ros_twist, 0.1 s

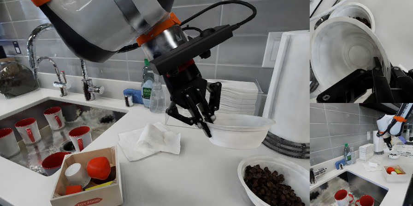R 387 -294 147, -7 -54 -84, -66 66 -37, 8. Camera 63 -337 358, 80 43 -42, 45 -89 -5

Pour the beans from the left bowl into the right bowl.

twist: {linear: {x: 0.188, y: 0.113, z: -0.091}, angular: {x: 0.00, y: -0.60, z: -0.59}}
gripper: {position: 0.007}
